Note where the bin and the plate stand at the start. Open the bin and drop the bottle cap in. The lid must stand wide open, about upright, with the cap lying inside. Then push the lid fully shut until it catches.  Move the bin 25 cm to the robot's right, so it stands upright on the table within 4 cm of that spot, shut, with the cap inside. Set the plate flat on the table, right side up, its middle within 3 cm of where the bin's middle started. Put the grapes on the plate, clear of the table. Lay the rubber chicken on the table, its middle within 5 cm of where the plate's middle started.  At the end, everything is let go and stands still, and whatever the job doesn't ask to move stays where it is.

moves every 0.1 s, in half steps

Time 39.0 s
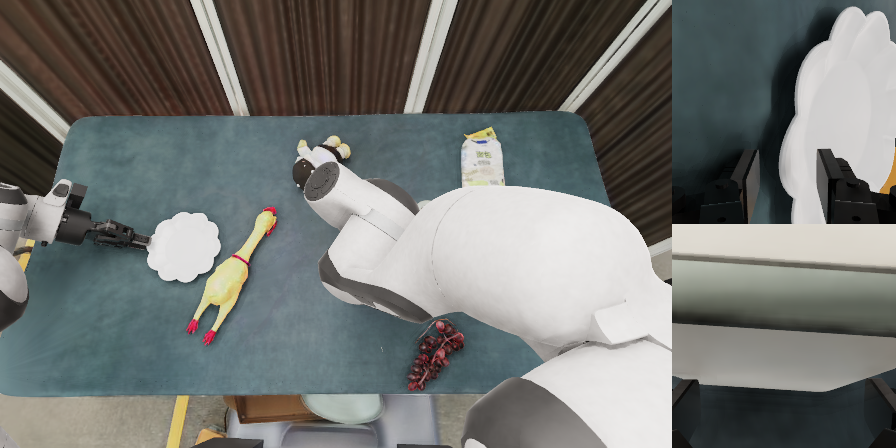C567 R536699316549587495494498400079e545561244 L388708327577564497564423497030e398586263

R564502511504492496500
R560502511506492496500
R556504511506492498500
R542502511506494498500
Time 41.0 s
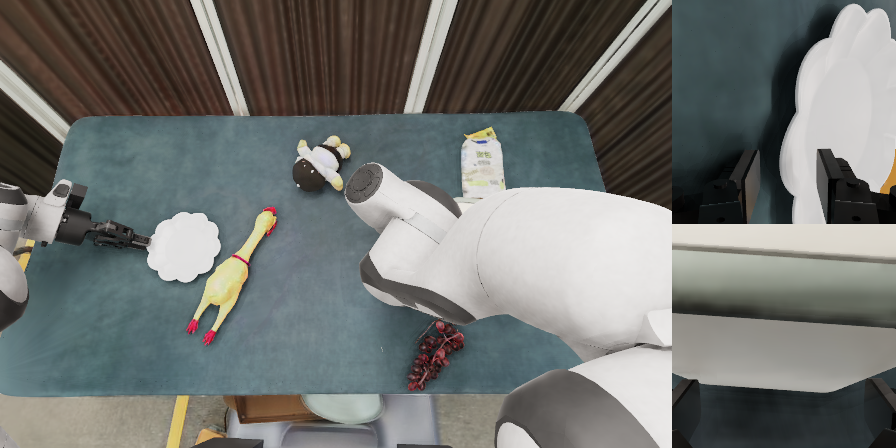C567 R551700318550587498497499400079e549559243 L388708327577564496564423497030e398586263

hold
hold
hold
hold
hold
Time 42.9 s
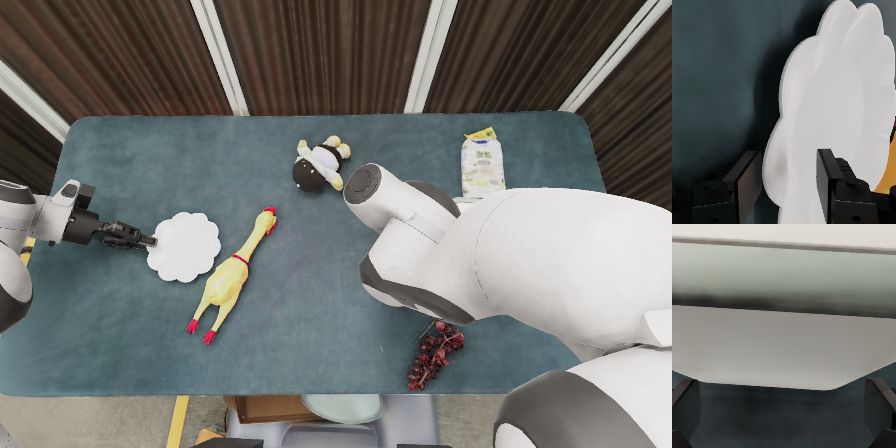C567 R551700318550587498496500400079e549559243 L392708326578563494563422496030e399586264

L520496502
L516494504502496504500
L514494504502496504470
L514494504502496504470
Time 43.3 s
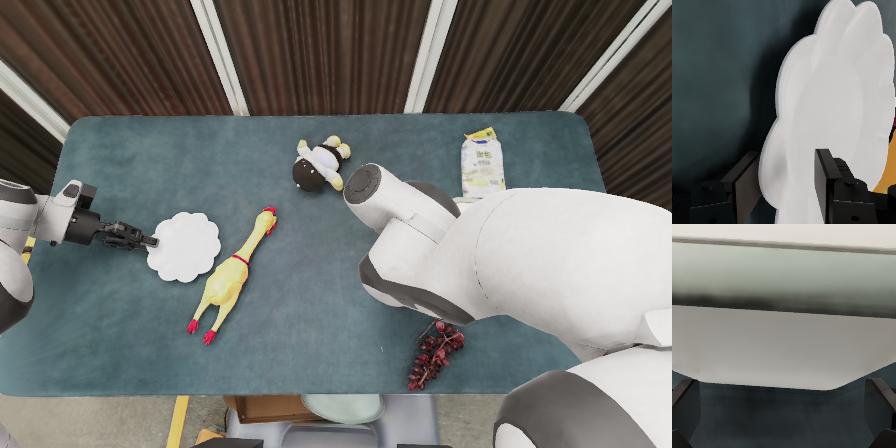C567 R551700318550587498496500400079e549559243 L393709326578563494563422496021e400585264

L514494504502496504472
L510490506502496504486
L504492506502496504491
L500498506502494504492
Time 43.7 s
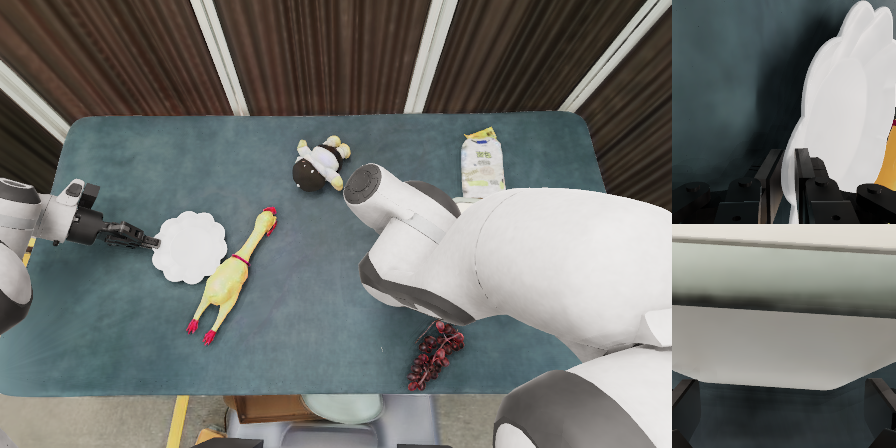C567 R551700318550587498496500400079e549559243 L395707326577564494564423496008e401584263

L498502504500496502492
L498504504
L496504506
L496504506
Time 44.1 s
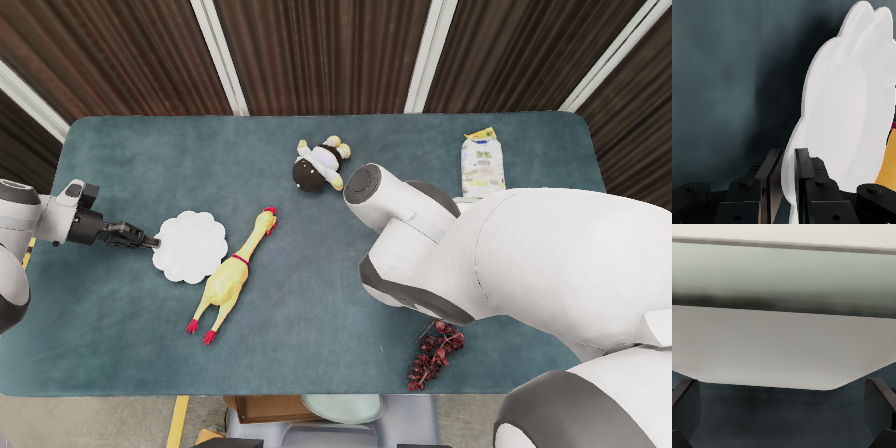C567 R551700318550587498496500400079e549559243 L395707326577564495564423497008e401582263

L496504506
L496484504
L496462504
L496428504
L498394502
L500386496
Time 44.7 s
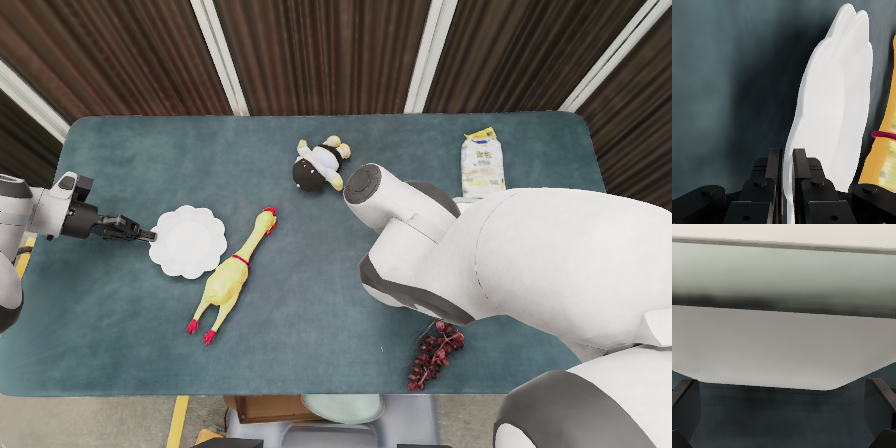C567 R551700318550587498496500400079e549559243 L394701329576565498565424497005e402580261

L500392486500502498495
L501422474496506498495
L503452468494506496495
L505472468494508496495
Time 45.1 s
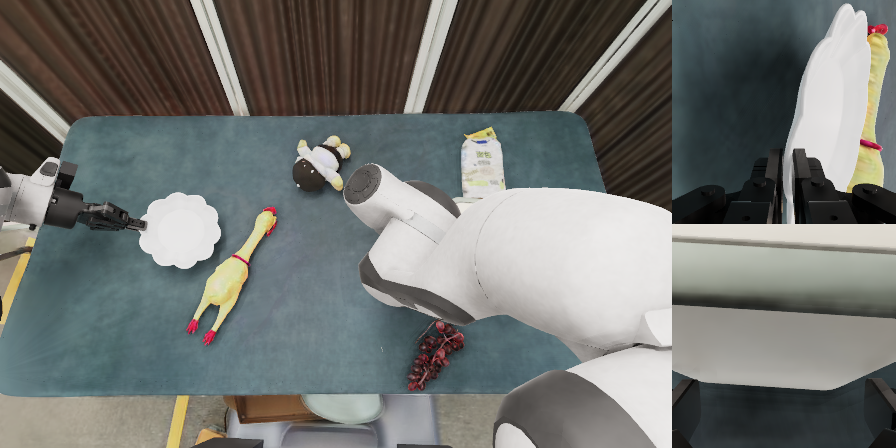C567 R551700318550587498496500400079e549559243 L394691331576566500565424497005e404574257

L505484470494508496495
L503484472494508496495
L501482474494508496495
L500482478496506498495
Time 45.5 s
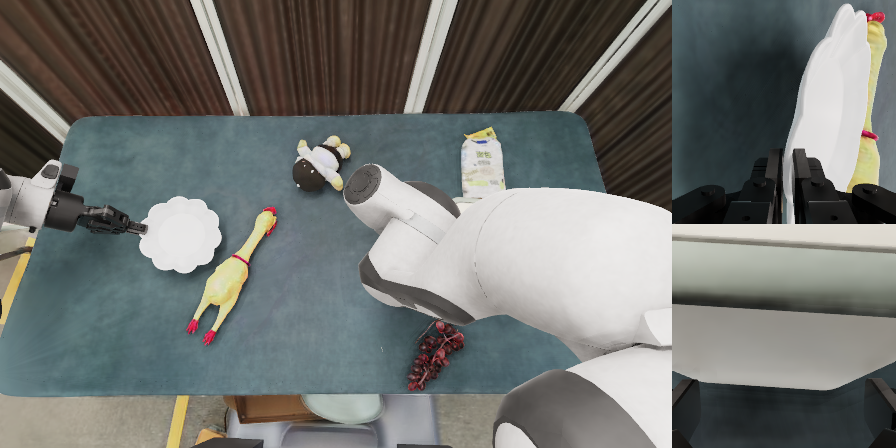C567 R551700318550587498496500400079e549559243 L394691328576564497564424497005e404574257

L500484488
L500488494
L502494498
hold
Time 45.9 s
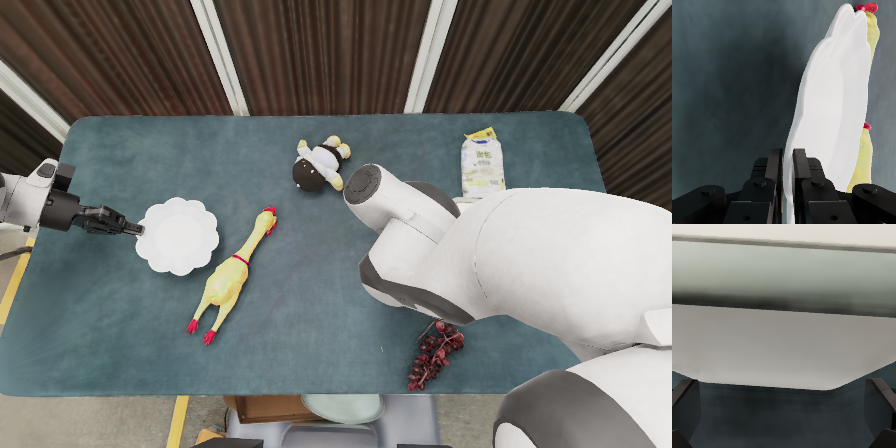C567 R551700318550587498496500400079e549559243 L394689327576564496564424496005e404573256

hold
L502504498
hold
hold
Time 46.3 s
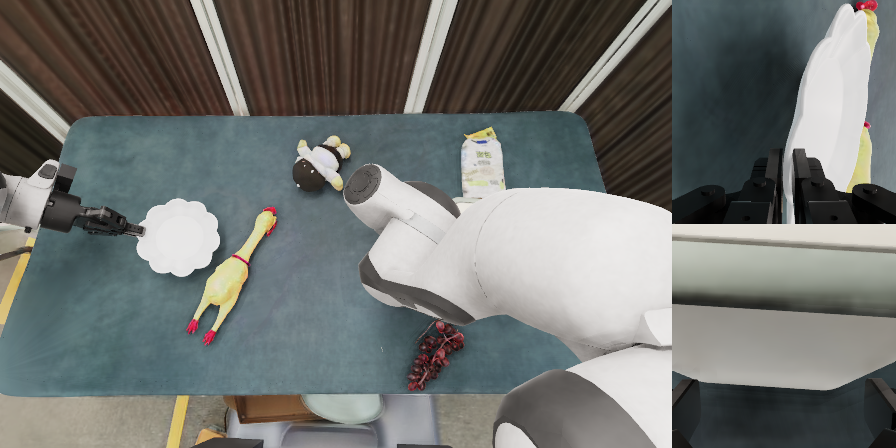C567 R551700318550587498496500400079e549559243 L394689327576564496564423497005e404572256

hold
L498500504
L498500504
L498500504
L498500504
L498500504
L498500504
L498500502
L498502502
hold
R488480500 L512490512
R478462500 L528478519
R470448495 L553464531500496500495
R468438489 L573454538
R472438485 L577454536502492498495
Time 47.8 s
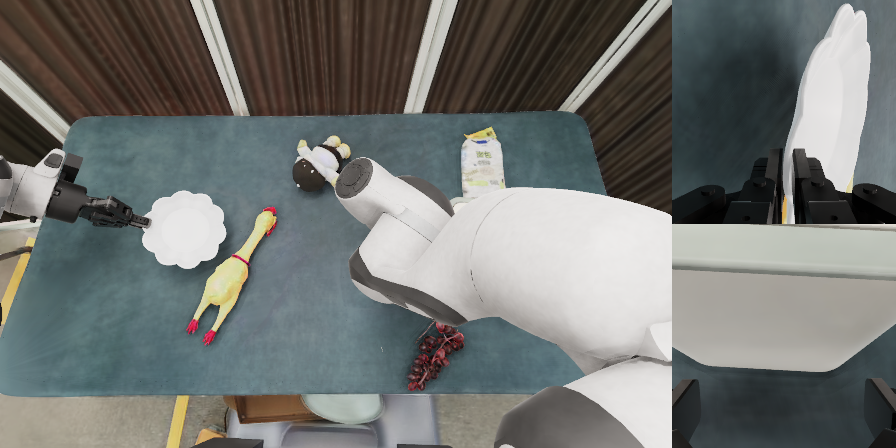C567 R547696318550587498495500400079e548558241 L400684331576565496565424498005e407570255

R481450474498490506500 L587460526502492496495
R489462464496484510500 L592470514502490496495
R497474454494482514500 L594476506502490496495
R499484440492478518500 L598486496502488496495
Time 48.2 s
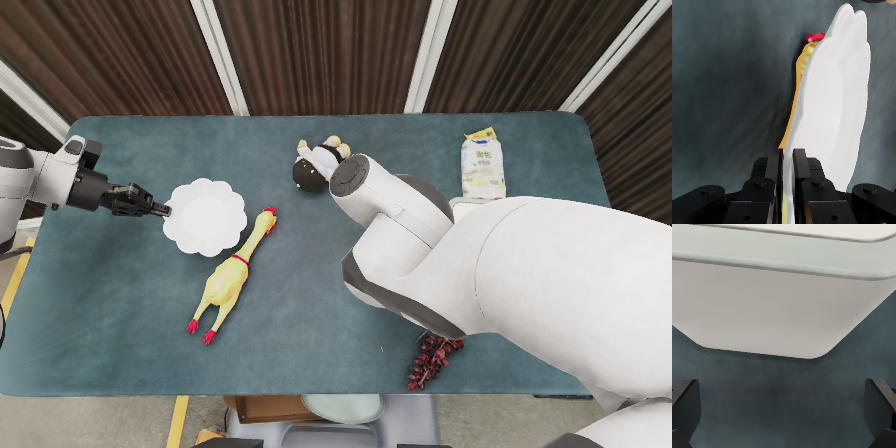C567 R544691316547588498502497400079e548555236 L412680334576565498565424500005e412566252

R503490430492476522500 L602494486502490496495
R504494422493474524500 L604500478502490498495
R507492436496480518500 L576500480502492498495
R507490434496480520500 L576504476502490498495
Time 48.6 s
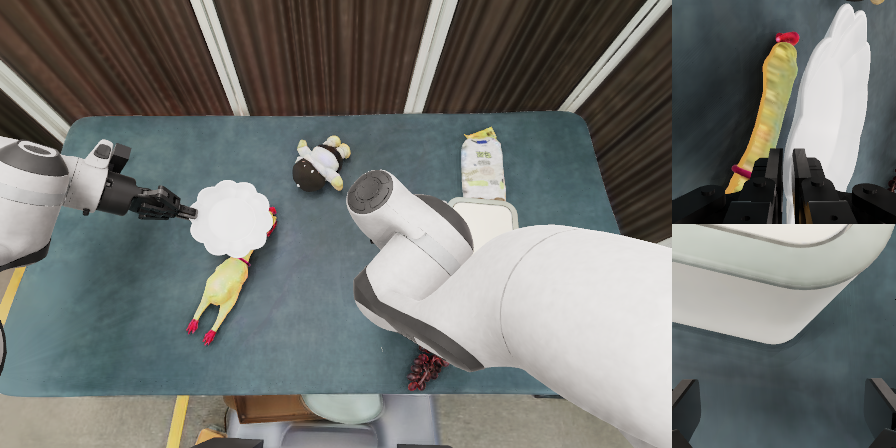C567 R544692308539592498513493401079e550552230 L426680332576565500565424501005e417562249

R503490432496478520500 L577506474502490496495
R500494424495476524500 L587510470502490496495
R503492438498482518500 L569508475502492498495
R505492436498480518500 L573508472502492498495
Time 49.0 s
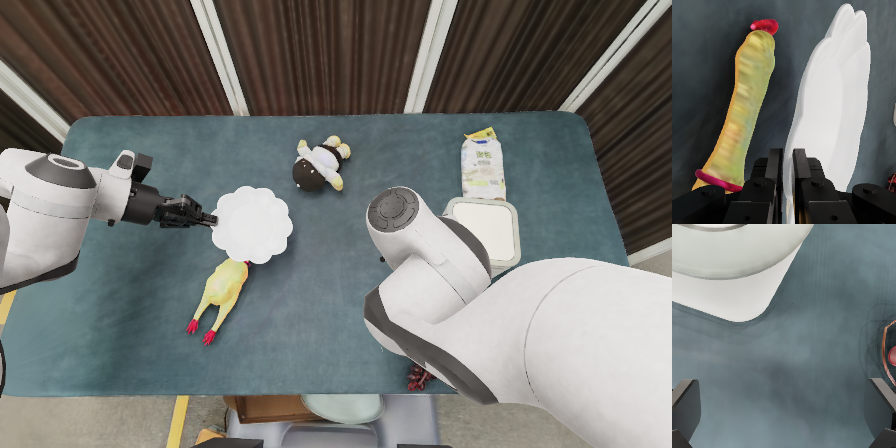C567 R543693300530595498523491403079e551549224 L436682329576565502565424504005e420559246

R503492434498478520500 L577508472504492498495
R502494426496474522500 L587510470504492498495
R505492440498480518500 L570506477504494498495
R507492438498480516500 L573508474504494498495
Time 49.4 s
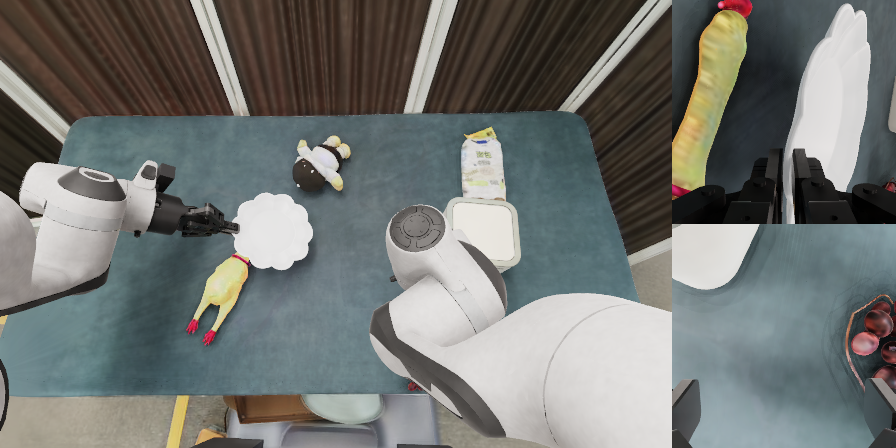C567 R543694292521598496534489407079e551547218 L447684325576565504565424506005e424557244

R507492436498478518500 L575508474504494498495
R505494430498476522500 L585510470504492498495
R507492444500482516500 L567508475504496500495
R509492440502482516500 L571508473506496500495
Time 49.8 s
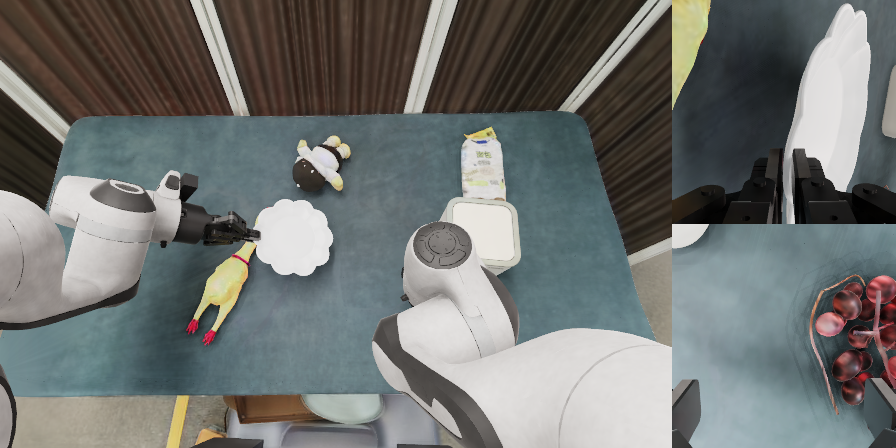C567 R543694284513599494544489411079e551546212 L458686322576565506564424508005e427556242

R507494438500480518500 L573508472506496500495
R503496430498474522500 L583510470506494498495
R503494444502480516500 L565508475506496498495
R501494440502480518500 L569510473506496500495
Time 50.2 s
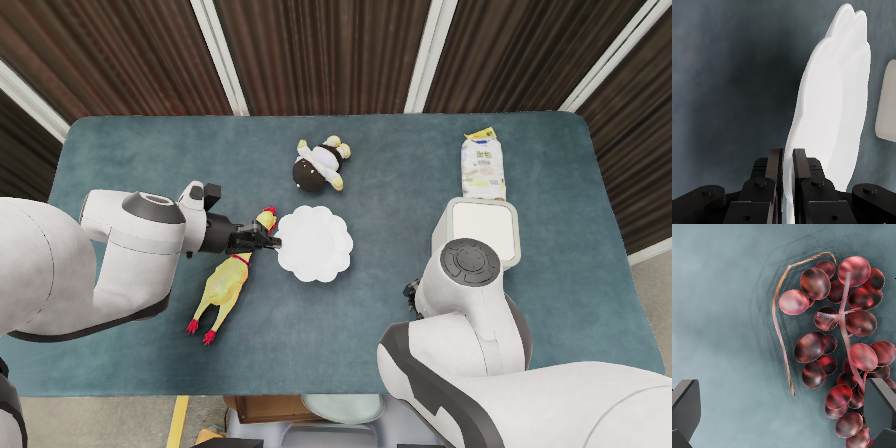C567 R543695276504599491553490416079e552545207 L469688318576565508564424510005e431555240

R499494436500478520500 L571510475506496500495
R499496428500474522500 L577512472506494500495
R500498418498472524500 L583518470504496500495
R498498410497470526500 L581526470504496500495
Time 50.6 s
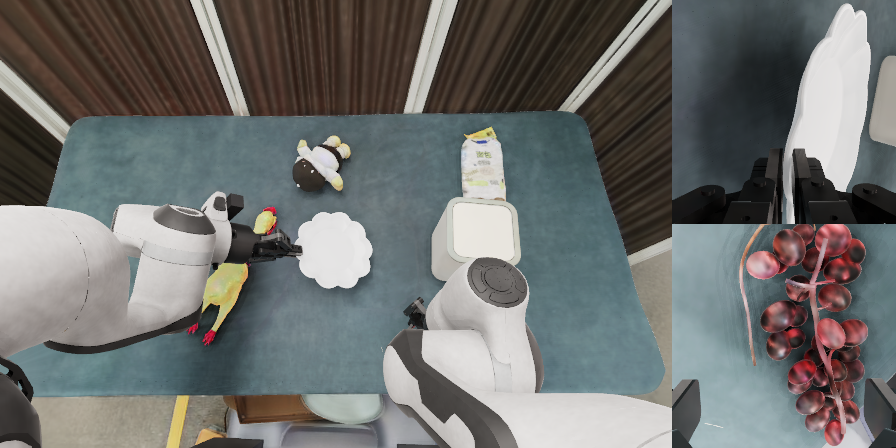C567 R543696267495599487564494423079e554544202 L480690314576565510564424511005e434555240

R496496416496472524500 L562536477
R497494428498476520500 L544546485
R495492452502486514500 L522550494
R499492472504492506500 L510552502
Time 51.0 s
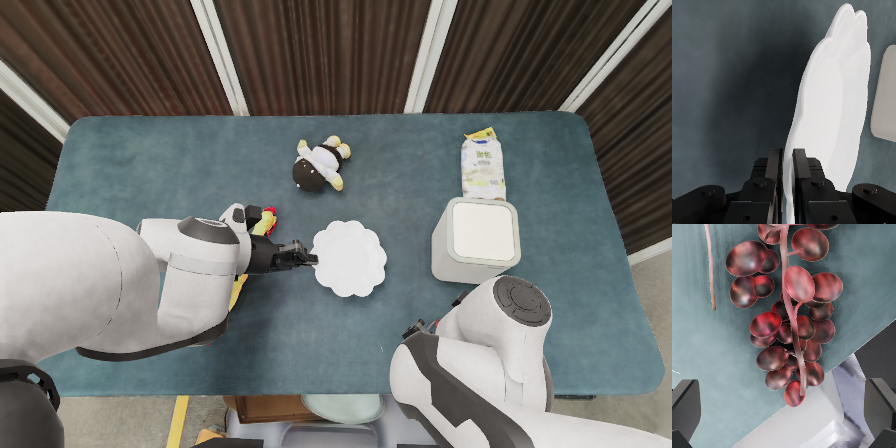C567 R541696258485597482572498431079e554544197 L486694311575565511564424512005e437555241

R508492484506496500500 L506546506
R512494488506498498500 L506538510
R514494490 L508530516
R514494490 L508524518506500498495
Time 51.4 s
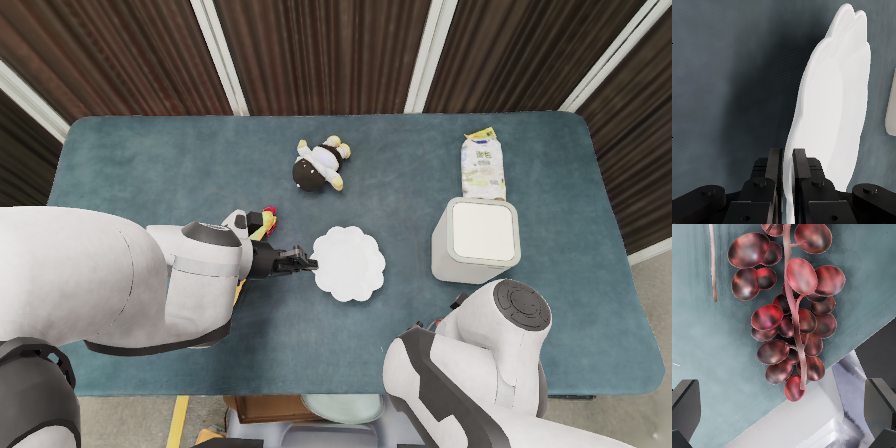C567 R541696258485597483573499432079e549544195 L486698310575565510564424512005e437557244

R514494490 L508520518506498498495
R508496492 L508516516
R504498492 L506524514
R502502492 L506534514
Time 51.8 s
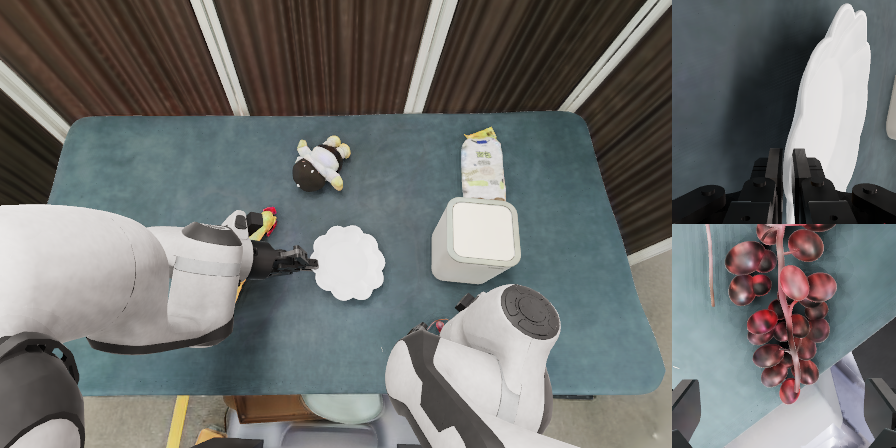C567 R543694258486598486573501432079e547544191 L486699310575565511564424512005e437558244

R500506490 L508532514
R502508488 L508536514
R500508490 L508536516
R500506492 L508536516
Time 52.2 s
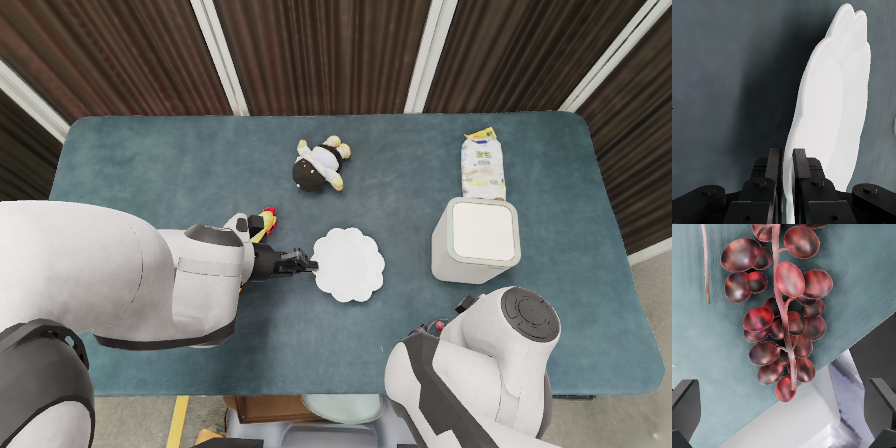C567 R543695257486598486573500432079e546545190 L486702310575565511564424512005e437559246

R500506496 L508536516
R498504498 L506536514
L506540512
R498502502 L506540512
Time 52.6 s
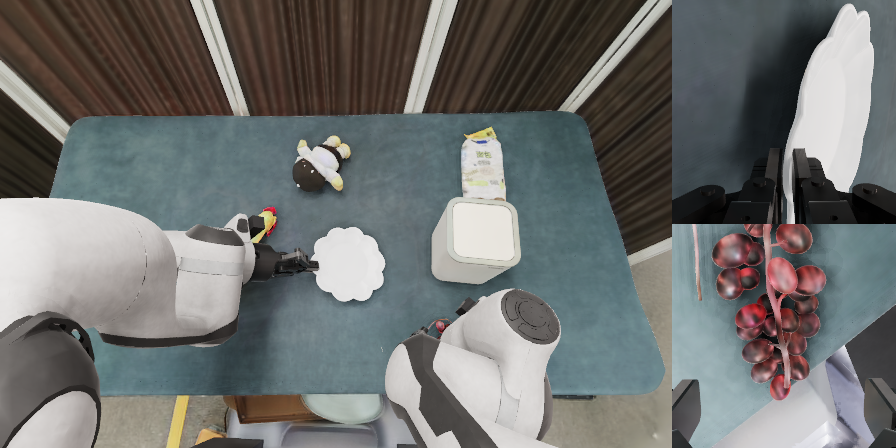C567 R543695256486598485573500432079e546545190 L486703311575565512564424511005e437560248

R498502504 L506538512502502498525
R498500506 L506536510502502500525
R496500508 L506536510502502500524
R496500510 L504532510502502500514
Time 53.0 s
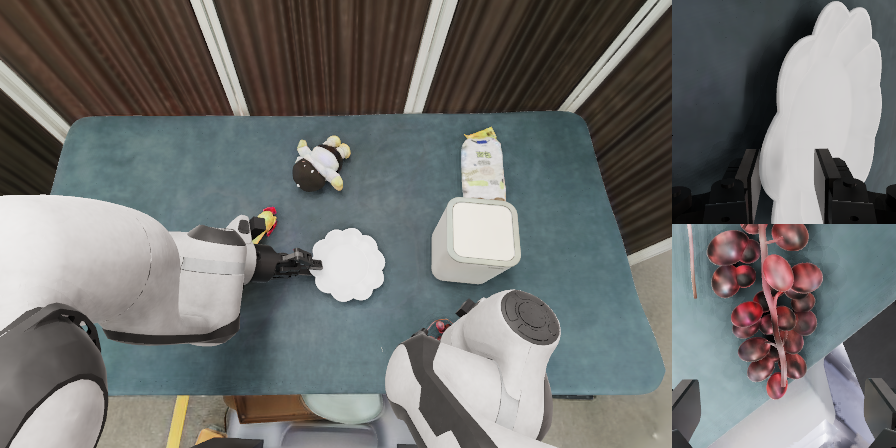C567 R543695255486598484573499432079e546545191 L487705310575565511564424512029e437561249

R496498510 L504524512
R498498512 L504518512
R498498512 L504510510
R498498512 L502504506
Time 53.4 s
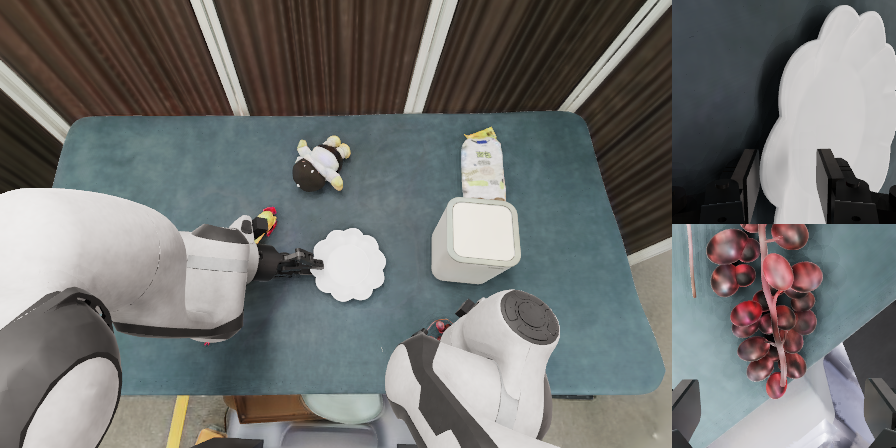C567 R543695255486598484573499432079e546545191 L487708312575565511564424510030e438563252

R498498512
R498498510
R498500506
hold
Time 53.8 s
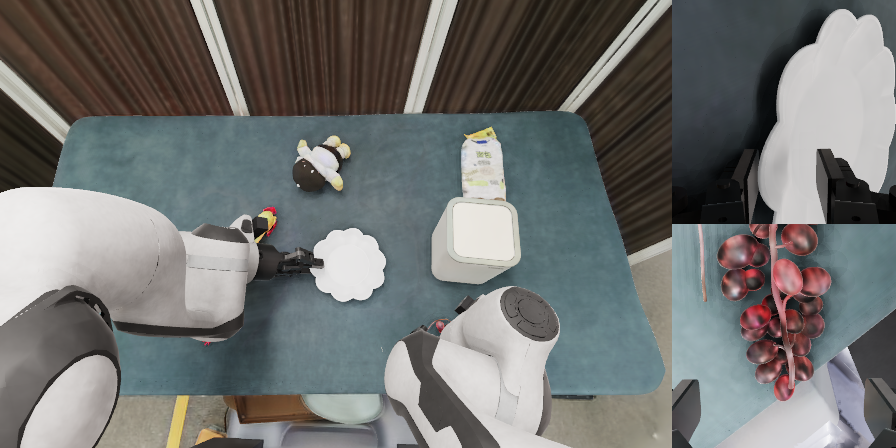C567 R543695257486598485573500432079e546545191 L487708312576564512564423510030e437563252

hold
hold
hold
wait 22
R500522500500502500500 L482492494
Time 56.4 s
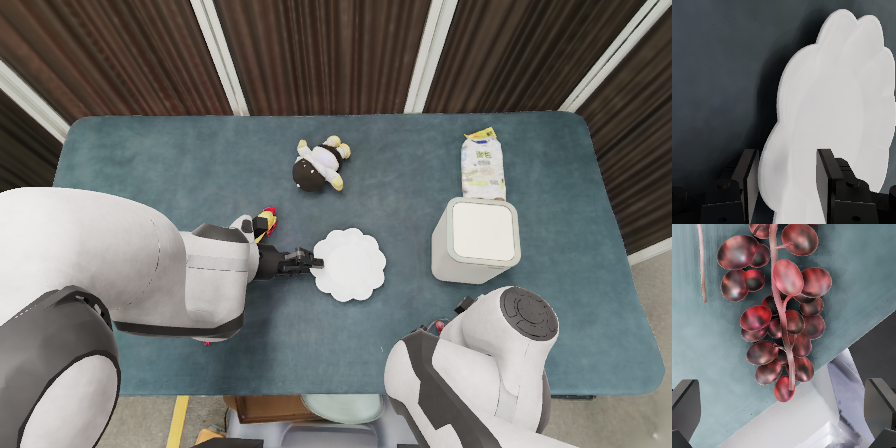C567 R543695257486598485573500432079e546544193 L487708312576564512564424510030e437563252

R500544502500506500500 L466486491
R498564500 L452468489
R496580494 L442450487
R492576490494500502500 L438424489502502502540
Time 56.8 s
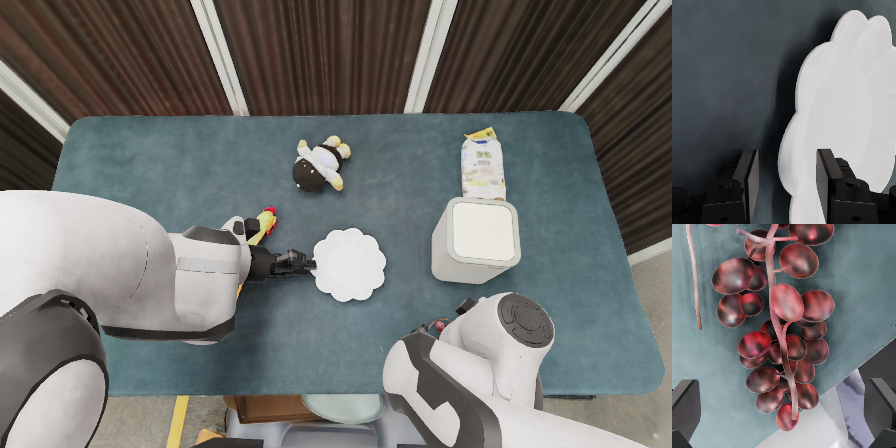C567 R544701258487598488571501430079e548545201 L482706311574566513565425510030e436561250

R490566490494498504500 L442402489500506502540
R486546496494498504500 L460408491500504502540
R486532504 L464412489500512512540
R488524506 L464422483500520524531
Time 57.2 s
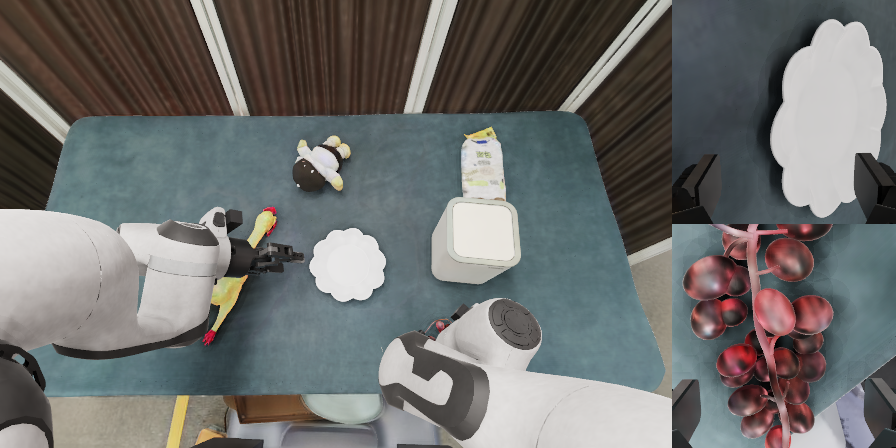C567 R544708256486598485571499430079e550546213 L474696311571569511569428506071e434555240

R490520506 L454432483501524534520
R492518504 L448438485503526540508
R492516504 L444446485503526542500
R492514504 L440454483503526544500
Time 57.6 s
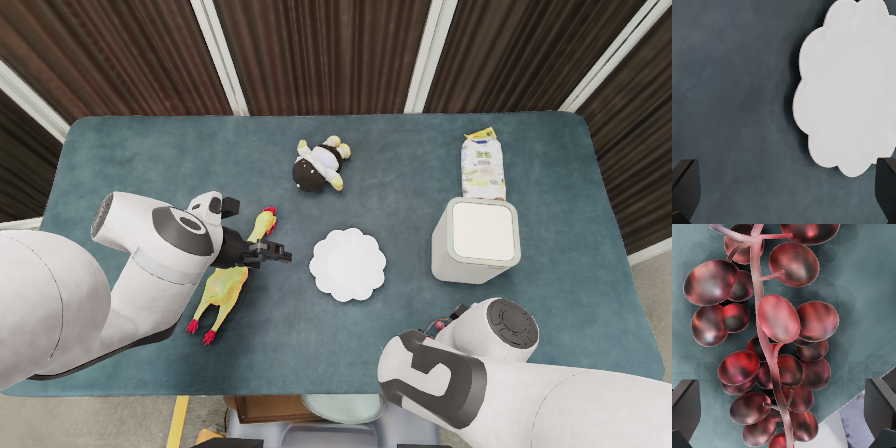C567 R544709257486598485571500430079e551547216 L467689309557582503582443493085e434550231

R492512504 L436466481503524544500
R492510502 L432474481505524546500
R492510502 L428484480505524546500
R492508502 L426490480505524546500
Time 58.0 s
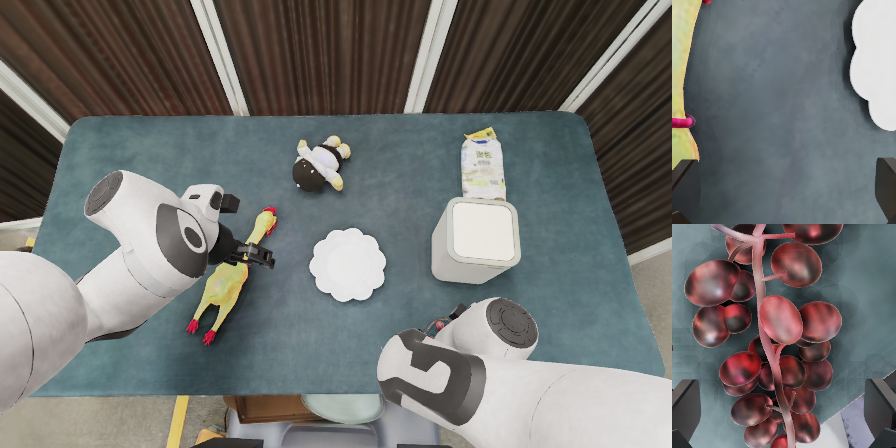C567 R543709257486598485571500430079e551547217 L456687307536593499591464479085e433548224

R492508502500500502460 L426496480505524544500
R496506502500500502460 L426498482505524544500
R498504502500500500460 L430500483505524542500
R500502500500500500460 L432502485505522542500
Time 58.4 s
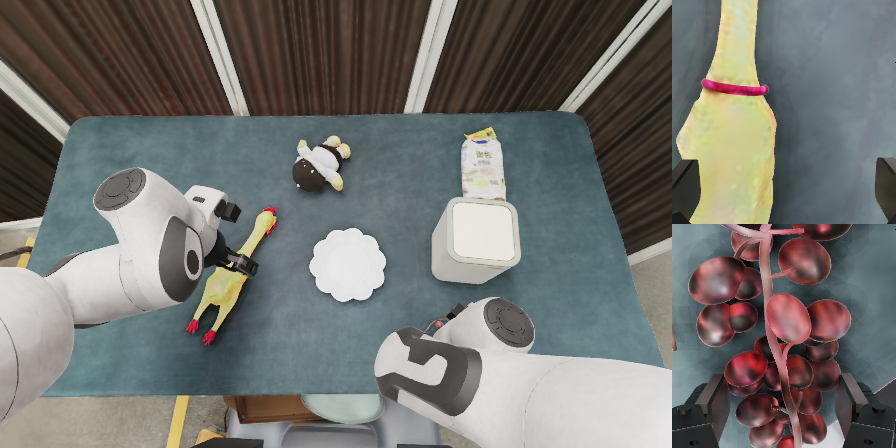C567 R542710257485598485571500430051e551547219 L446688305514599498592486464085e433547222

R502500500500500500460 L444500487505516534500
R502500500500500500460 L452498489505512528500
R502500500500500500460 L466496491502504516500
L474492495502500510500
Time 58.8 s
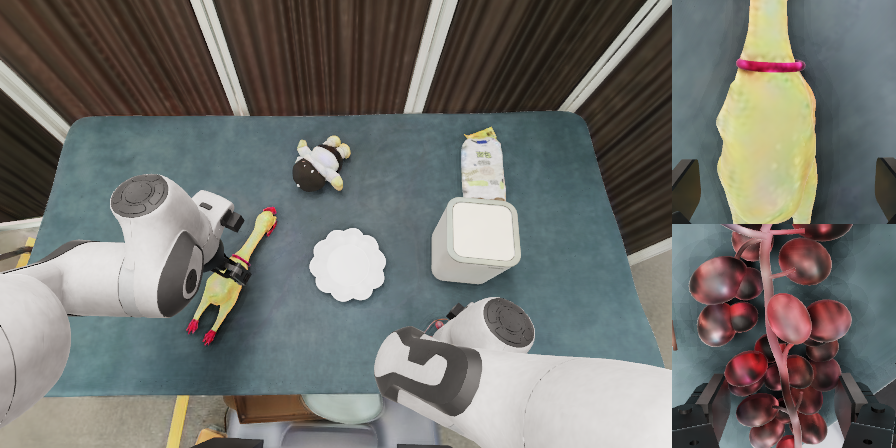C567 R542710257485598485571500430051e551547219 L441690304503600499590497456085e432547221

L480490496502498506500
L482488498502496506500
L484488498502496506500
L484488498502496506500
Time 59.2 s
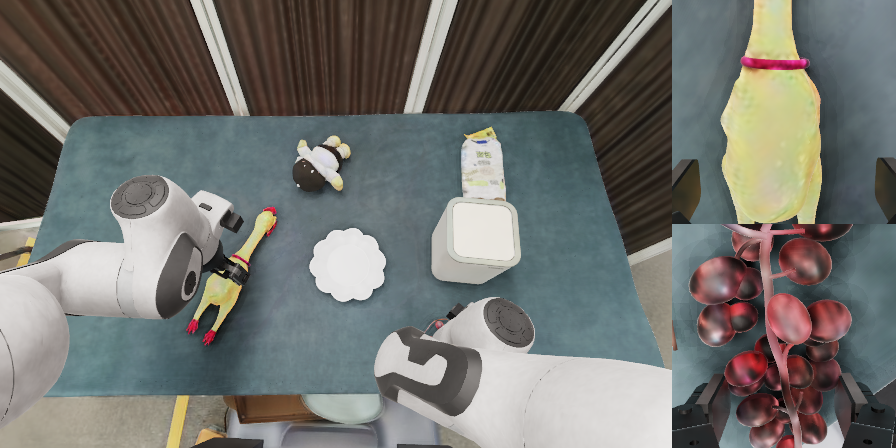C567 R542710257485598485571500430051e551547219 L440690304501600499590499456085e432547221

R502482500 L486490496
R502462500 L490492496
R502444500 L494496496
R502432500
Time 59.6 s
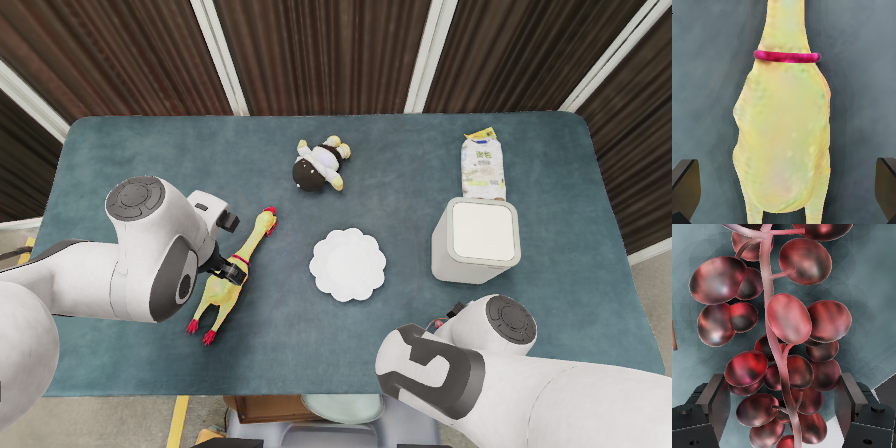C567 R541708257484597485572501430051e550547215 L439688304500600501591500458085e432546219

R506428498
R510430496
R514442490502502494490
R518452484500502492490
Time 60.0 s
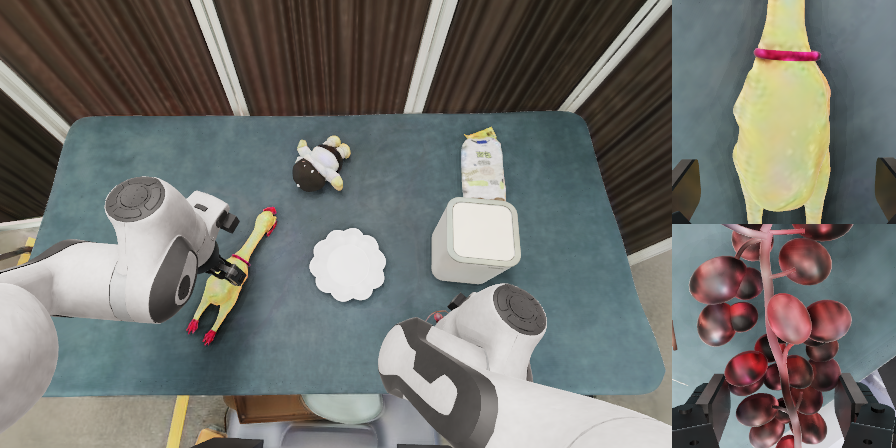C567 R540701260482597486572503430051e549545205 L439688304500600501591500458085e432546219

R522460478498502492490
R522464478498502492490
R522466478498502492490
R524464478500502492490
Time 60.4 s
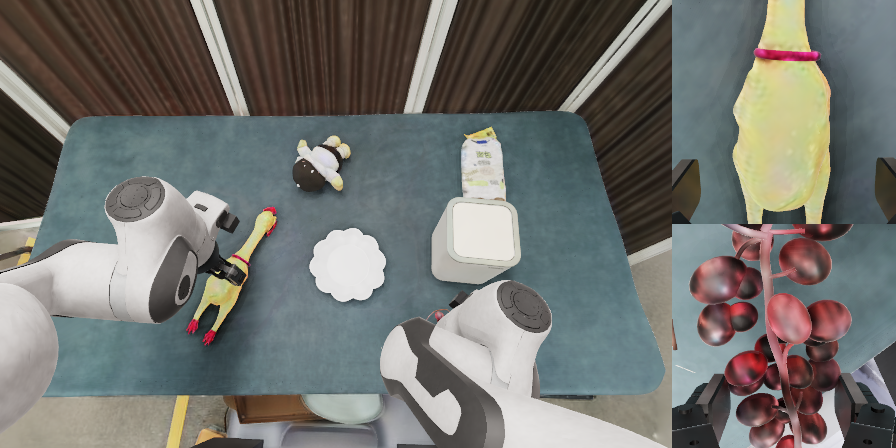C567 R540698260482597485572503430051e548544199 L439688304500600501591500458085e432546219

R524468478500502492490
R524474478500502490490
R524480478500502490490
R524484478498502490490
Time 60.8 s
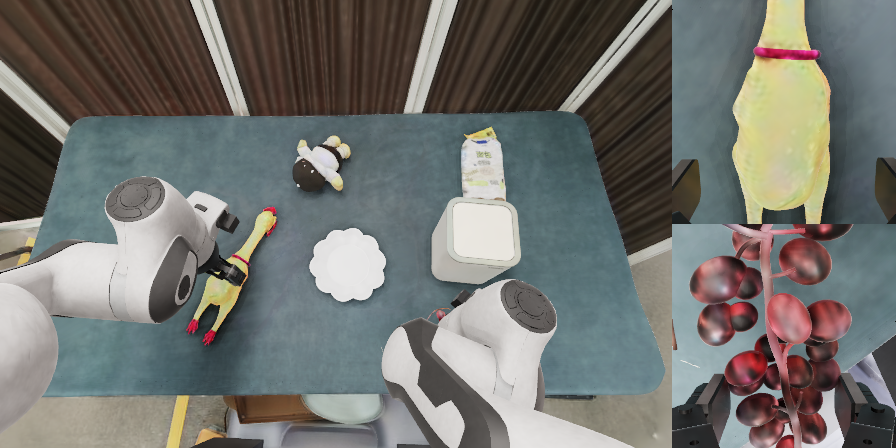C567 R540696260482597486572503430051e547544196 L439688303500600500591500458085e432546219

R521486476498500492490
R522486478498502492490 L502502504
R520486484500502492490 L502502504
R518486494502502494490 L502502504
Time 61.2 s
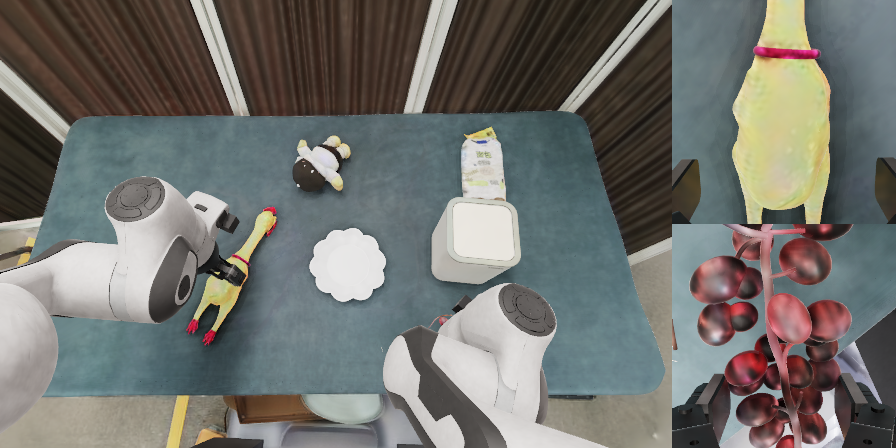C567 R541696257484597483571500430051e547544193 L439688303500600500591500458085e432546219

R512486502 L502502504
R508490506 L502502504
R506496502
hold
